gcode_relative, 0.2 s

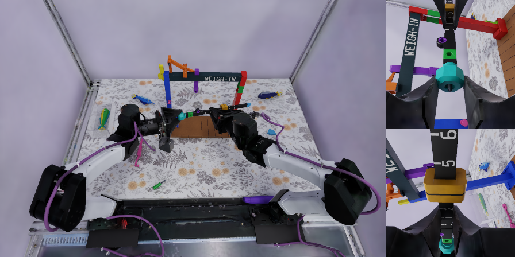R 336 -69 243, 94 27 -23, -24 1 -97, 16. L 305 61 252, 24 -97 -9, -26 2 -97, 32. Camera -199 42 899, 57 -4 -82, -3 -100 2

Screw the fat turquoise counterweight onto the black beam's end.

T1 G91 G1 X0.5 Y0.7 Z1.6 A0.2 B-0.1 C0.5 S0.0
T2 G91 G1 X0.0 Y0.0 Z0.0 A2.3 B-7.9 C-1.1 S0.0
